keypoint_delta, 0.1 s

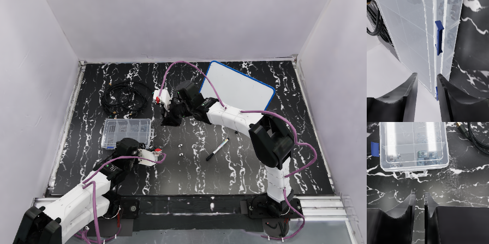R -90 841 502, -85 52 8, 9 1 100, 10. L -245 894 419, 0 66 75, -5 75 -66, 26. Camera 957, -1 86 51, 100 1 0

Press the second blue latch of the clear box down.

R488500504504504497500504478 L500498497501500502498491506
